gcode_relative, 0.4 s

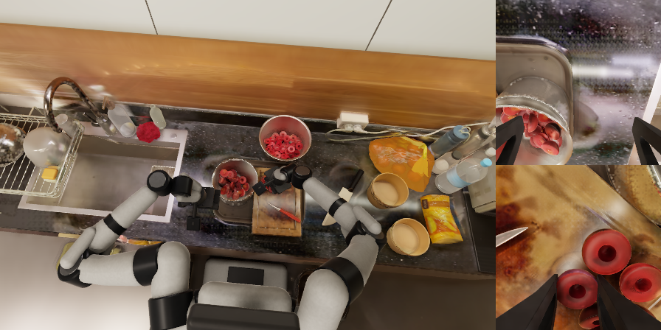R 435 -78 50, -13 16 -98, 80 60 -1, 31. L 316 175 188, 4 -2 -100, -1 100 -2, 89. Camera 54 5 1173, 39 2 -92, 8 -100 1

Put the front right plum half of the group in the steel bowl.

T1 G91 G1 X7.9 Y2.4 Z45.9 A0.4 B-1.0 C-0.3 S27.4
